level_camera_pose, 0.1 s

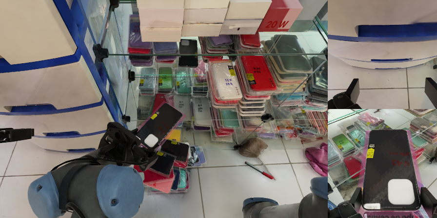R -54 549 205, 47 65 59, 78 -1 -62, 80. L -415 490 201, 0 88 47, 100 -2 4, 88. Camera 916, 0 87 50, 100 0 0
R487637301547565559578499438080 L396622300500588547600498504088

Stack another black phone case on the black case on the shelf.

R493637313530565570592499461070
